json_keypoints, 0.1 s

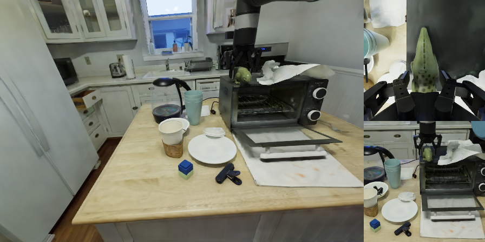R 693 -134 234, 0 0 -100, -58 -82 0, 56. Camera 377 410 350, 71 -53 -46, -63 -78 -7
{"arm": {"points": [693.3, -134.5, 354.1, 715.6, -103.3, 234.1, 671.3, -165.7, 234.1]}}

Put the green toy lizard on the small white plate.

{"arm": {"points": [693.1, -133.8, 356.5, 703.4, -119.3, 236.5, 683.1, -148.2, 236.5]}}
